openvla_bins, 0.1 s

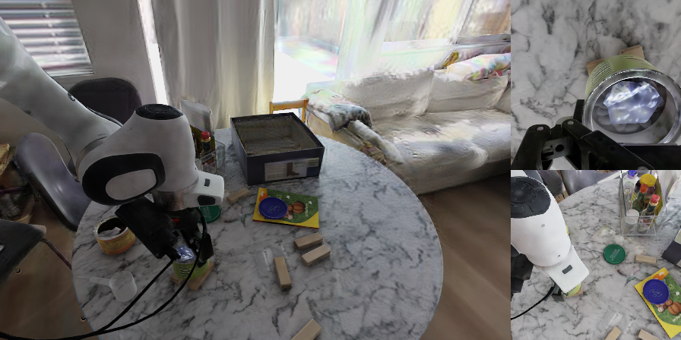R -147 187 630, -1 82 58, -73 -40 56, 86. Camera 592, 1 -82 -58

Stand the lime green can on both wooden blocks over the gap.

128 128 128 128 128 128 170
